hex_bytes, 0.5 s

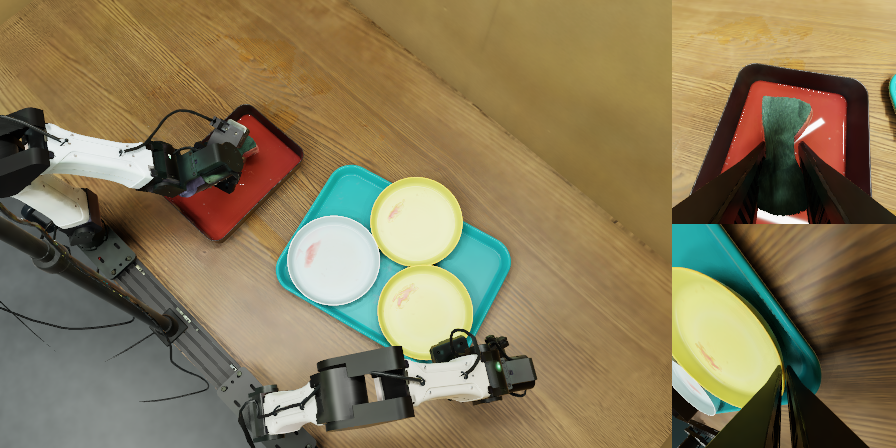R 197 1275 148, -13 93 34, 32 36 -88, 3. L -211 1230 537, 32 75 57, 86 2 -50, 34. Camera 1301, 0 95 31, 100 0 0

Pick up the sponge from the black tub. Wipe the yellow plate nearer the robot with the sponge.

800800800800800800FFF7F5B027BA63C816A0DFFF
